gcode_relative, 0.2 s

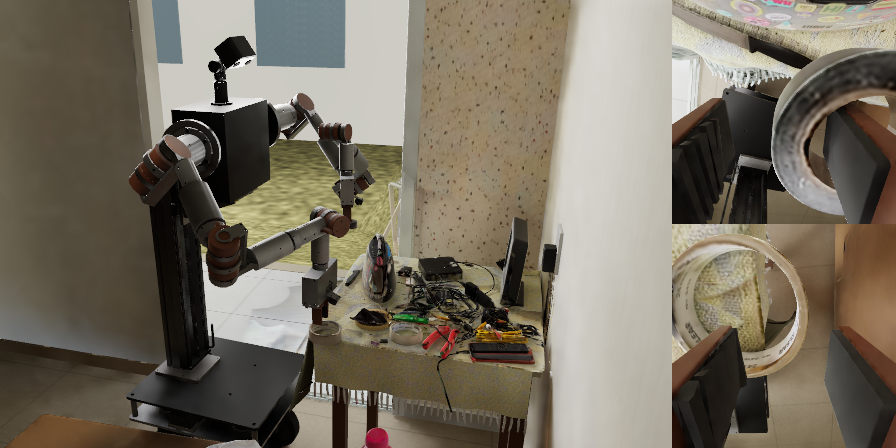R 406 -330 81, -1 0 -100, -2 -100 1, 35. L 336 103 209, 5 -9 -99, 33 -94 10, 39. Camera 933 -1683 876, -32 88 -34, 94 34 0

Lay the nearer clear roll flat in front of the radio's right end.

T1 G91 G1 X-0.2 Y-0.5 Z-2.6 A0.0 B0.0 C0.0 S35.3
T2 G91 G1 X0.0 Y0.0 Z0.0 A0.0 B0.0 C0.0 S38.0
